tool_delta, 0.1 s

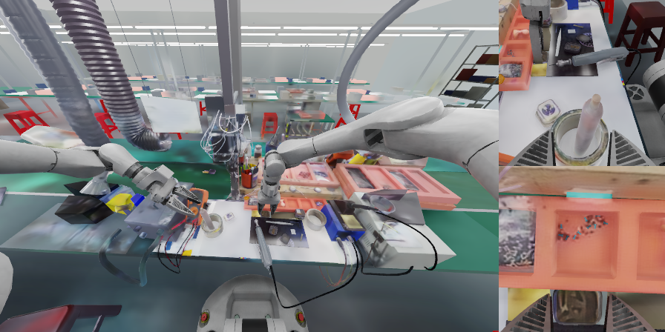R 92 636 437, 0 100 6, 100 0 -2, 53. L -229 499 364, 72 68 -11, -12 -3 -99, 54. Base. Camera 655, 1 61 80, 100 -1 0

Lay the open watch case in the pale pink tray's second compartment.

R501500500500500500501 L500500500500500500501 B500500500
